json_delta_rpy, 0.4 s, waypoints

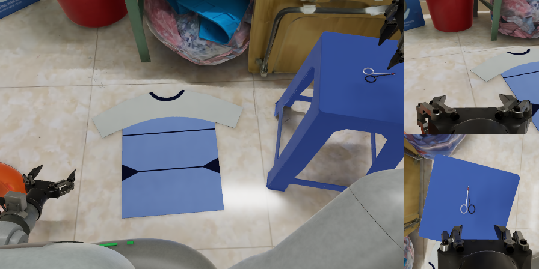R 494 -578 552, 0 0 -100, -100 -5 0, 60. L 435 214 138, 82 -13 -56, -17 -99 -2, 97. Camera 24 -187 1167, 44 -2 -90, -4 -100 0

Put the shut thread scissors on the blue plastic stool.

{"done": true}
